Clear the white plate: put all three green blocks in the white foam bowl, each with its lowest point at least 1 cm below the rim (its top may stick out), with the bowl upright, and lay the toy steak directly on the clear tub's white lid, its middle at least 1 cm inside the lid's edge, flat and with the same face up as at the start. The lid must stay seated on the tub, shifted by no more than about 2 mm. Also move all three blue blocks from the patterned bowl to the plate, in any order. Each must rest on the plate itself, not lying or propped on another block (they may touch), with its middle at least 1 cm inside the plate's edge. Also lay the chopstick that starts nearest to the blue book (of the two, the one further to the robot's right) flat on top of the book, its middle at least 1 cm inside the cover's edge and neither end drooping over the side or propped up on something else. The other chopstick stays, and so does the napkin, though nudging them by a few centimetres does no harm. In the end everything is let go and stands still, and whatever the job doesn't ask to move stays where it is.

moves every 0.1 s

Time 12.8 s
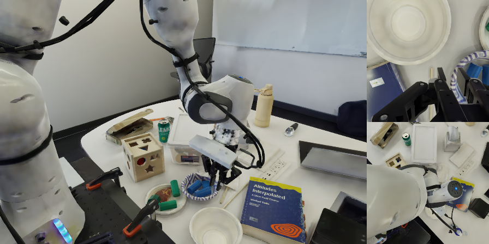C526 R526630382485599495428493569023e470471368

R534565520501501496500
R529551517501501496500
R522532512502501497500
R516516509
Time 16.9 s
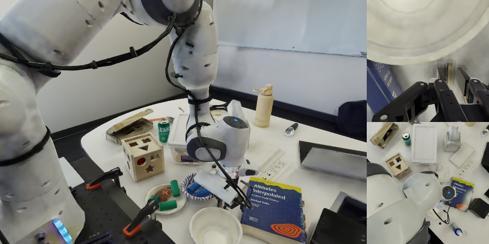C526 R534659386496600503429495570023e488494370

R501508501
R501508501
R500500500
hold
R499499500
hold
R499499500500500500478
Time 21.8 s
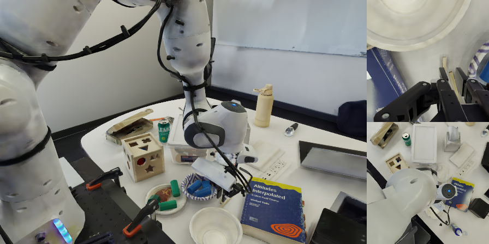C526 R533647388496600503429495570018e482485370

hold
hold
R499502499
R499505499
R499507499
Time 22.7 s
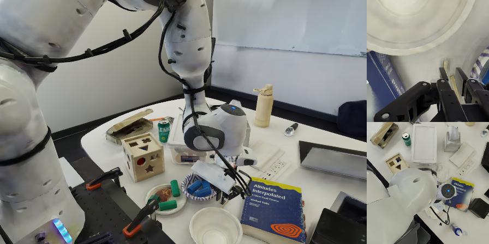C526 R532650387496600503429495570018e483487371

R501511501
R501510501
R501510501
R502511500
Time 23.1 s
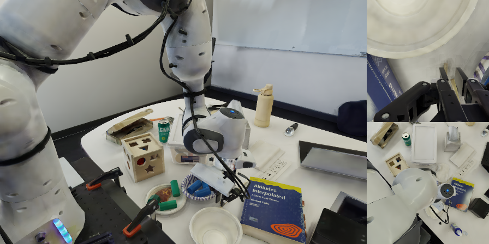C526 R532653388496600502428496570018e484489372

R502510500
R502510500
R502511501
R502510501
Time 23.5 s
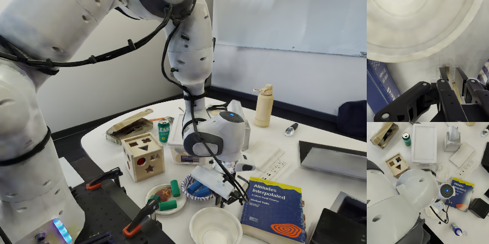C526 R532656388496600502429496570018e486491372

R501510501
R501511501
R502508500
R502507500
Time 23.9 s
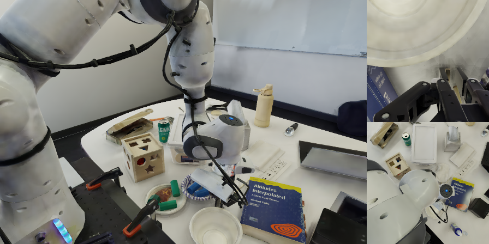C526 R532658388496600502429496570018e487493372

R502505500
R502505501
R502505501
R501505501
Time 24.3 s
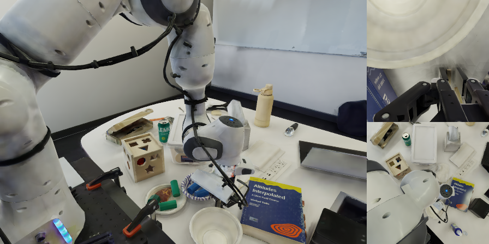C526 R532659388496600502429496570018e487494372

R501507500
R501508500
R501510500
R500500500500500500500
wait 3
R500500500500500500483
R500500500500500500483
R500500500500500500486
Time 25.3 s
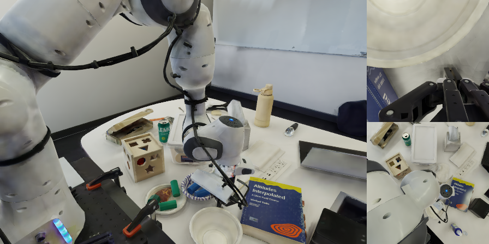C526 R532659388496600502429496570005e487494372

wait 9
R498489500
R496478501
R495464501
R492452501
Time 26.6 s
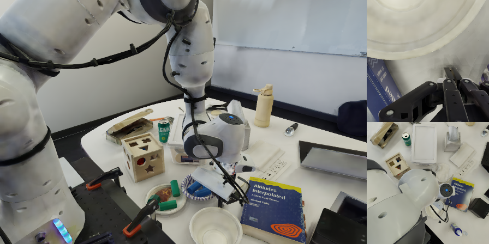C526 R533656389498600502428497570005e486492372

R490444498
R490441495
R503449481
R517460467
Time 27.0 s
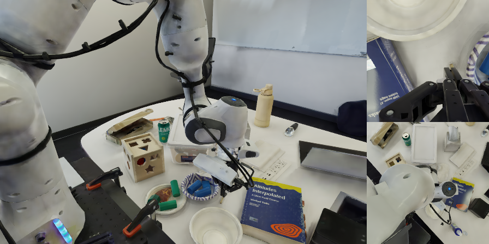C526 R536643388498600503429497570005e480483371

R532476452
R542489443
R544500446500498503496
R543508452501498503496
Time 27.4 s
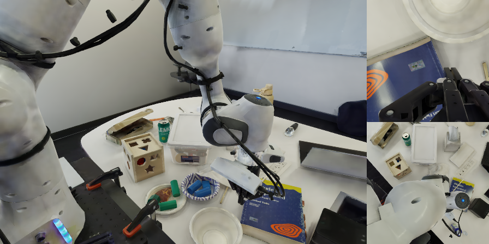C526 R548638373498600502431497572005e483481364

R529518470501497502496
R515525486500497502496
R501527497500496502496
R494526504500496502496
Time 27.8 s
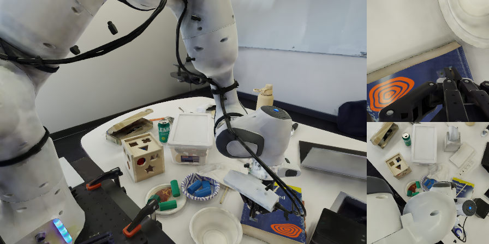C526 R553644366497600502431496572005e488486361

R496517504501497501496
R500509502
R502503500
R503500500
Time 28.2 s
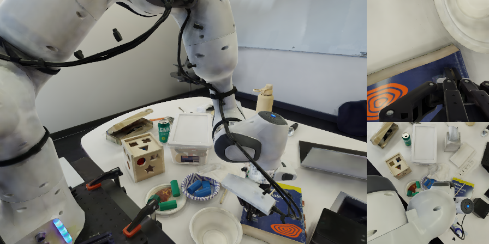C526 R552647367496600501430496571005e489489362

R502500500
hold
hold
hold
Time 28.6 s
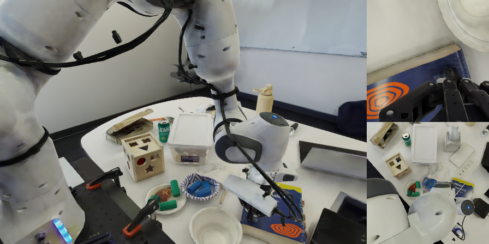C526 R552647367496600503430495571005e490489360

hold
hold
hold
hold
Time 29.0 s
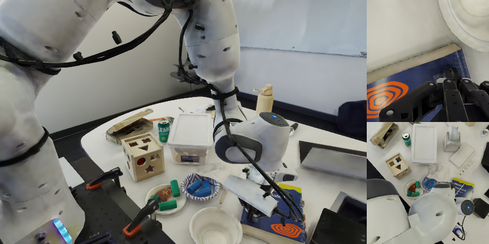C526 R552648367496600503429495570005e490489360

hold
hold
R500500500500500500514
R500500499500500500514
R500500499500500500513
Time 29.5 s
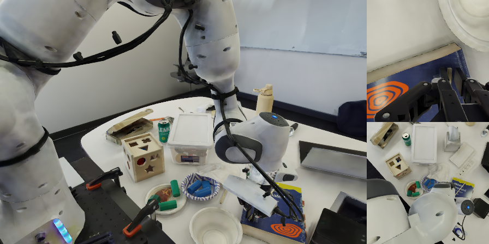C526 R552648367496600503429495570017e490489360

hold
R499500500
R499500500
R499500500
R499500500
R499500500
R499500500
R499500500
R498485500500503500500
R497470501501505501500
R475465515502513502500
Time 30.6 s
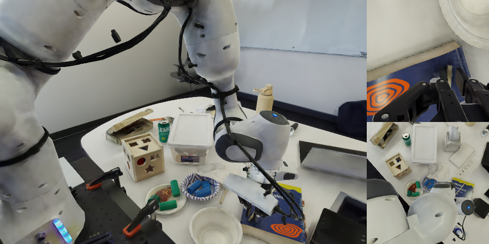C526 R553645368497600503430496571019e489487360

R452462528503519504500
R428472541504521505540
R415482550504519504540
R411492551504519503540
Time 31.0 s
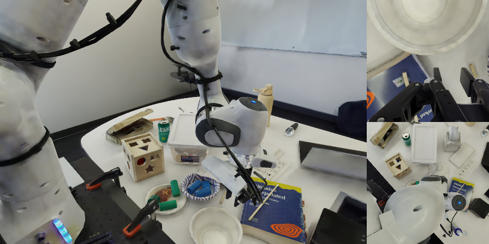C526 R536640380494600508443490582037e482479362

R412498548503520503540
R415501544503521502530
R419501542503522502520
R423501540504521502511
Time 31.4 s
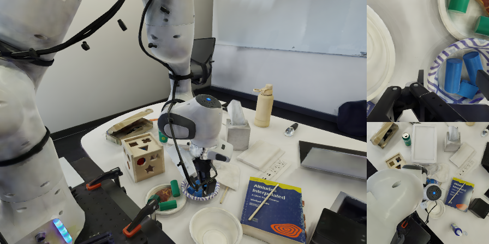C526 R510642396494599513459486590071e478477366

R428502538504521502500
R444503528503518502500
R458506520502515502500
R476507509501511502500
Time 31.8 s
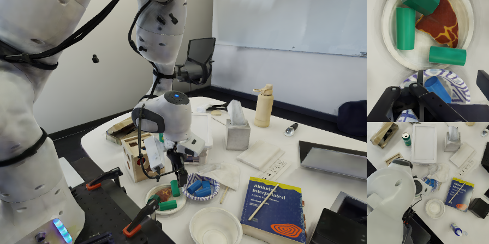C526 R493641406497598517472482594072e481479364

R487507502500508502500
R494506498500506502500
R497504498499505502500
R497503499500504502500
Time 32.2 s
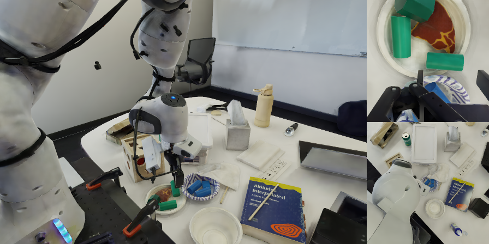C526 R492642406496598518475482595072e484481362

R497502500500504501500e501502502
R497502501500503501500
R498502500
R498502498
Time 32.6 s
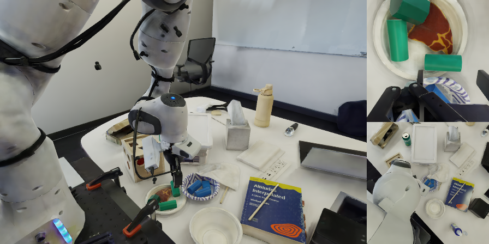C526 R491642407496598518479481596072e484482362

R499501497
R500501497
R501501498
hold
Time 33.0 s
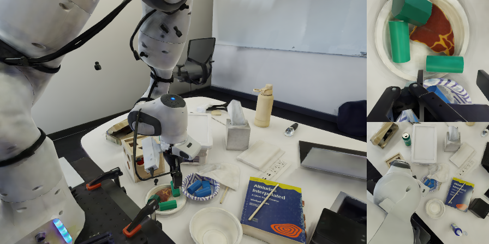C526 R491643406496598518478482596072e484482362

hold
hold
hold
hold
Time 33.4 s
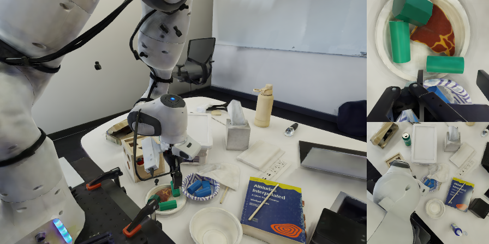C526 R491643406496598518478482596072e484482362

hold
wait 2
R504506504500503500500
R506513508500505500500
R506519509500505500500
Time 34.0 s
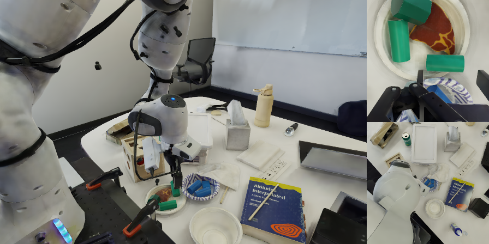C526 R492643407496598518480482596072e485483363

R503524509500503500500
R501526507
R500525506
R500524506
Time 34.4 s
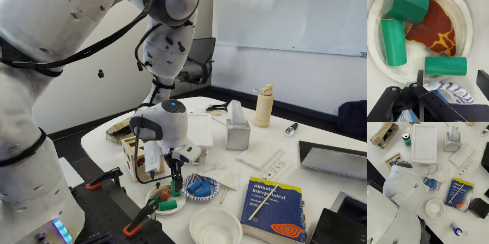C526 R492648408497598517481482597072e488488364

R501522506
R501521506
R501521506
R499518503
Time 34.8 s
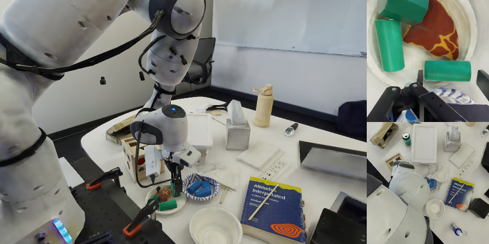C526 R492653409497598517481482597072e490493365

R498515500
R498511500
R499507500e505508498
R501505502e504505498
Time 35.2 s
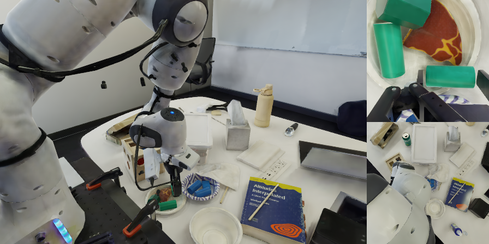C526 R491655409497599517481483597072e492495365

R501504501
R499503500
R498503500
R498503500
